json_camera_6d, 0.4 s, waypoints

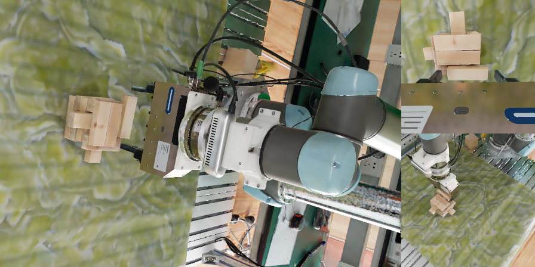R -117 -27 779, -79 -19 59, 20 -98 -6, 92. Camera 640, 79 20 -59
{"arm": {"position": [-0.117, -0.027, 0.779], "rotation": [-0.585, -0.067, -0.808, 0.195, -0.979, -0.060], "gripper": 0.092}}

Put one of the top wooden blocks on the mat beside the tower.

{"arm": {"position": [-0.123, -0.028, 0.783], "rotation": [-0.587, -0.069, -0.807, 0.196, -0.979, -0.059], "gripper": 0.062}}
